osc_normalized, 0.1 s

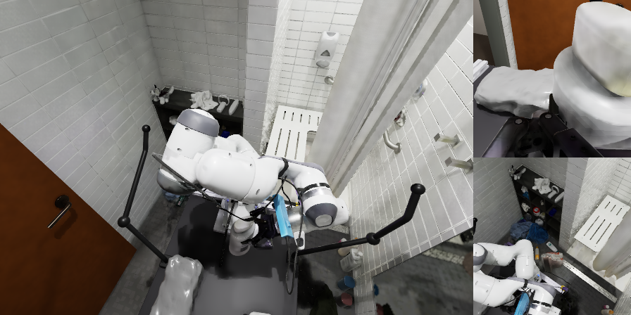R -238 -40 704, -28 89 -35, 96 30 -1, 65. Camera -521 -84 1424, 64 15 -75, 22 -97 0

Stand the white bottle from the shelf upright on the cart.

[-0.027, 0.069, -0.111, -0.010, -0.013, -0.077, 0.45]
